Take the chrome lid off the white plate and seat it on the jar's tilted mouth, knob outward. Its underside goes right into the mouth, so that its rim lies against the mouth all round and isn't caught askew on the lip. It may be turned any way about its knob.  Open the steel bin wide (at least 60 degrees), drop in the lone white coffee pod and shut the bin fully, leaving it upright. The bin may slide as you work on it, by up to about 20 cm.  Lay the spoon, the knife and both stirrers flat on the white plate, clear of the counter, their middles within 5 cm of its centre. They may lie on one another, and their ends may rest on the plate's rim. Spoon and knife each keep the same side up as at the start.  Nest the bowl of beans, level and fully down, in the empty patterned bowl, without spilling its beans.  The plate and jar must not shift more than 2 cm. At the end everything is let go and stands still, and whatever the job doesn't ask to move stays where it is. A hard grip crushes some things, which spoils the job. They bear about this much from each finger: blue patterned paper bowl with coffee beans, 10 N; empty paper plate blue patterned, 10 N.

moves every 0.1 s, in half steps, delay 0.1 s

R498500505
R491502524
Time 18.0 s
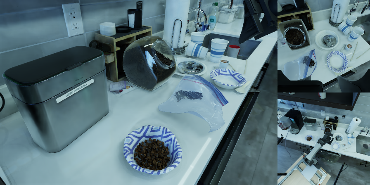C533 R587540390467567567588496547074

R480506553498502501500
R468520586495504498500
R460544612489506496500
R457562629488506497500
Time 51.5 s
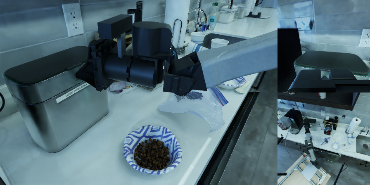C533 R460549349407499538538499593000

R492476506505496506500
R491466509506496508500
R490462511506498508500
R486458513508498507500
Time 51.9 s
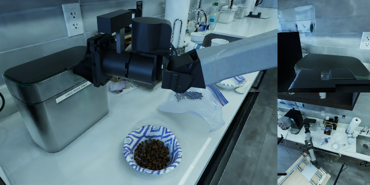C533 R459546349407496537537499593000

R485450515509498509500
R485446520509498511500
R485446524509498511500
R481458530508498507500
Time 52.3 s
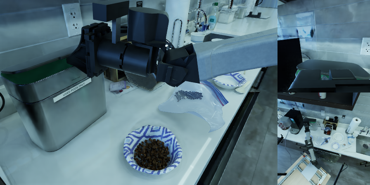C533 R456538350408490537537500593000

R477470537507498506500
R477478546506498504500
R476482550506498504500
R484484558507500506500
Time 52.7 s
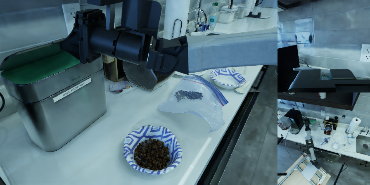C533 R452532355408485537537500593000

R492484561508502507500
R500490564510504507500
R504492568510506507500
R505496570510506509500
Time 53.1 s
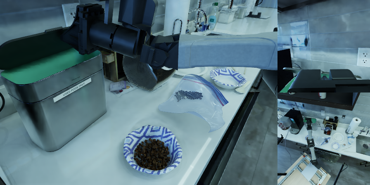C533 R451530364410481538539500592000

R506496572510506509500
R506498572510508507500
R508496571510508507500
R506498548506506504500
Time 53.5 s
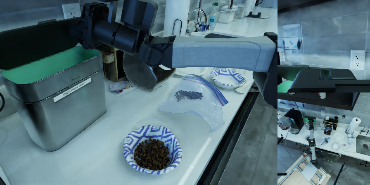C533 R451529376413475542543500590000

R504498529505502502500
R514498507
R526498495503498497500
R541504488502496490500
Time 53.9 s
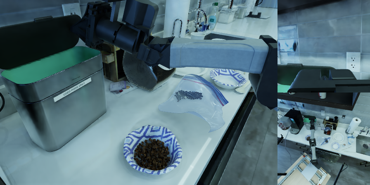C533 R452531379414474543545500590000

R555482482501494493500
R571448473503494497514
R579434467502492499508
R582440457501492497519
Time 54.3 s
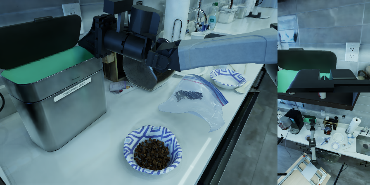C533 R458537376411483543543499590007

R578458450500490496508
R577476442498488490525
R577488437497488488513
R575490432496486486524
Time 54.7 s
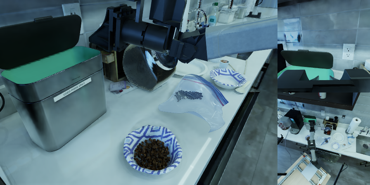C533 R469533371410488541542498591033

R567486430495486489516
R558484434497486493508
R541484453499490498500
R537490460499490498518
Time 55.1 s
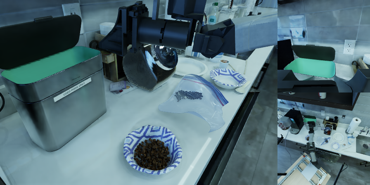C533 R478533364407495538538498593054

R536496462498492496518
R537496461498492495508
R536488462499492498500
R533482466500492500500
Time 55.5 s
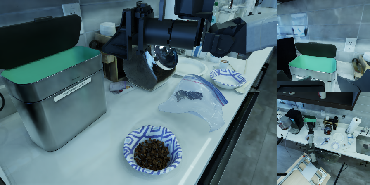C533 R481534361407499536536498593072

R532486468500492500500
R532490468499492498500
R532494468498492496500
R528494470499492498500
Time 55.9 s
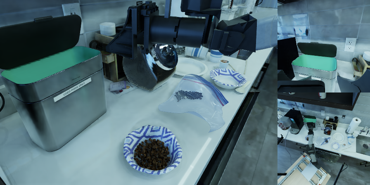C533 R484533359406501535535498594072

R524490474500492500500
R520492476501494502500
R518492477500494500500
R517492479500494500500
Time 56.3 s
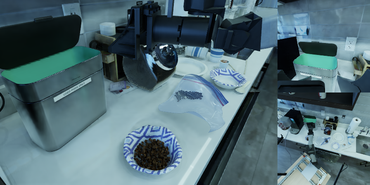C533 R485533358406501535535498594072

R518490481501494502500
R518488481501494502500
R514488483
R508490488
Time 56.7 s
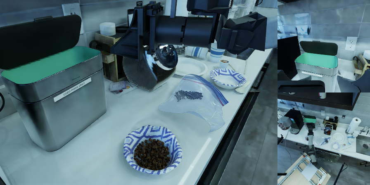C533 R487532356406501534534498594072

R502500495
R499508498
R498510501
R499506503
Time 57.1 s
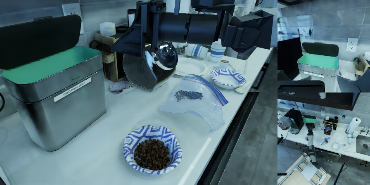C533 R487531355405500532532498595072

R499504503
R499504503
R499504503
R499504503
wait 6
R511506530498508501500
R522508558496514502500
R527508565496518500500
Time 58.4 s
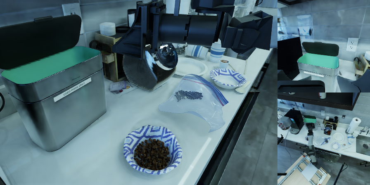C533 R488532356405501533533498595072

R536500580495520502500
R539498581495522502500
R539496572495520502500
R542492573493520503500
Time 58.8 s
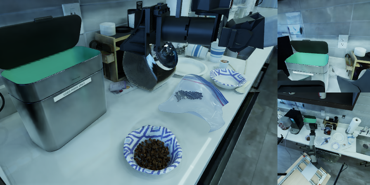C533 R493535369409503542542501591072

R547492575492522501500
R546490569492520501500
R550486572493520503500
R552482573493522503500
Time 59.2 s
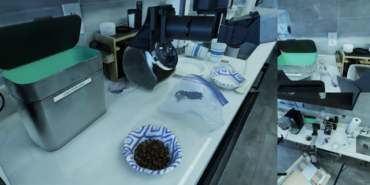C533 R498537379413506549550503587072

R549482566493520503500
R554478566494520505500
R556472567494520505500
R553470564495518504500
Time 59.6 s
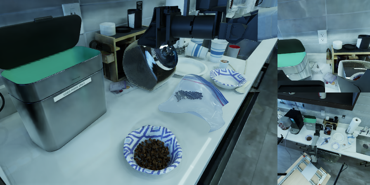C533 R505540390419510557558506581072

R555466565496518506500
R555462565495518509500
R552460558497516508500
R554458557497516508500
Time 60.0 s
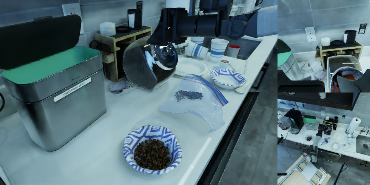C533 R515543401425516565566509574072

R555456559494516507500
R550452552497514508500
R553452555498514510500
R555462554497514508500
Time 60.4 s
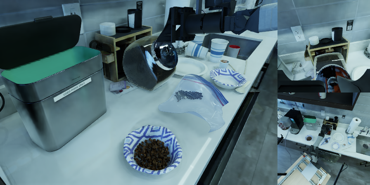C533 R524544410432521570573512567072

R551466550496512506500
R554466552496514506500
R555470554494514505500
R551476550494512505500
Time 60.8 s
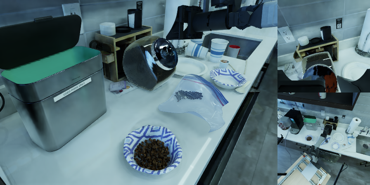C533 R535546418439526575579515559072

R553484551494512505500
R555494550493512503500
R550500548492512501500
R552502549492512501500
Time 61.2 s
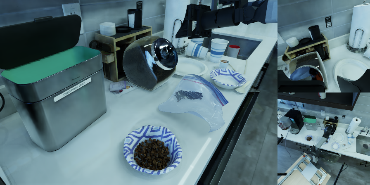C533 R545547424444530577583517553072

R555508550492512501500
R552510547492510501500
R554516546491510500500
R557518545490510498500
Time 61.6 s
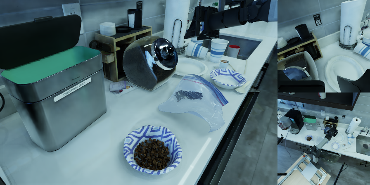C533 R556551431451536579587519545072

R552514543491510500500
R557516545493510499500
R559518544493510499500
R555518539492510497500
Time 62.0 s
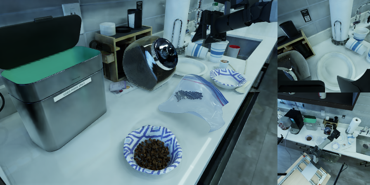C533 R565555435456542580590520539072

R557522540494510496500
R560522541495510494500
R558520537495508494500
R563526538494510492500
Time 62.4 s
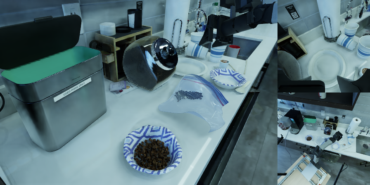C533 R576561439463547580593520531072

R565528539496510491500
R560524537498508490500
R565528537499508487500
R568532535498510486500
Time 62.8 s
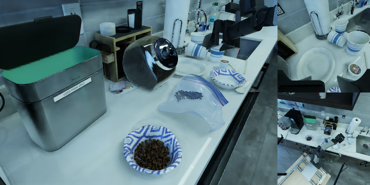C533 R586566442470552580595518524072

R565532532498510486500
R571536532496510482500
R573538531497510479500
R572538529497512479500
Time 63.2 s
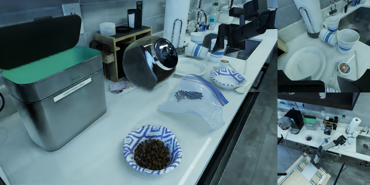C533 R597572446477555580597512520072

R555526526499510483500
R547522523500508485500
R542522521498508486500
R542522521498508486500
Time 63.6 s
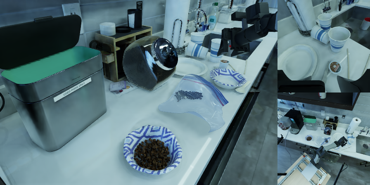C533 R603575447482557580598507516072

R542520521499508487500
R537516519499508487500
R534512518500506489500
R532512517500506489500
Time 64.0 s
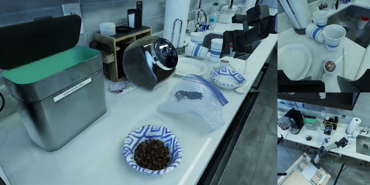C533 R607577448487559580599504514072

R530512519500506489500
R532512518500506489500
R525510517500506491500
R523504516501504493500
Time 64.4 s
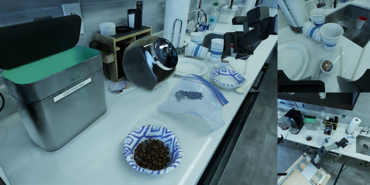C533 R609579448489560579599501513072

R518502516502504495500
R515502515502504495500
R515502515502504495500
R515502515
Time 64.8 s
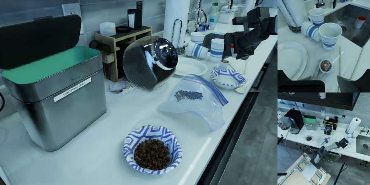C533 R610579449491560579599500512072

R513500514
R508494512
R502488510
R501490506
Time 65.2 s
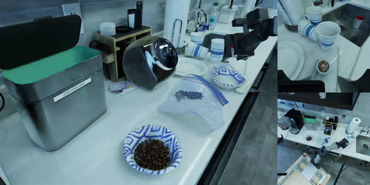C533 R612580450493560579599498510072

R499496503
hold
hold
R497518508496498502500
R495534518496498500500
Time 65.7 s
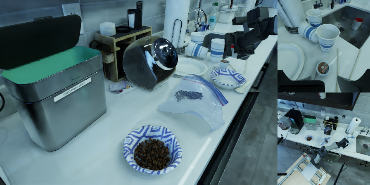C533 R612579451493559580599498510072

R493546523494498501500
R493552523494498501500
R492542526
R491530528498498501500
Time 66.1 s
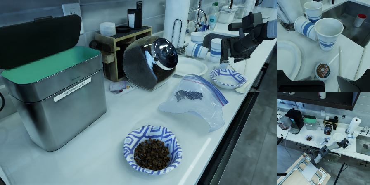C533 R612587454493562578599498511072

R491524528
R491524528
R492518517498498501493
R494510507498498501493
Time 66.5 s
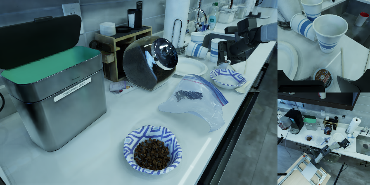C533 R611592459493563578599498511067

R494500501498498501487
R494498501498498501487
R495500498498498501487
R494506496498498501487
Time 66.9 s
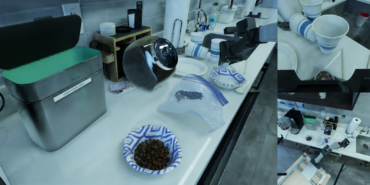C533 R611592460493562578599498511049

R496506495498498501493
R496506495498498501487
R496506495498500501493
R497506497498500501493
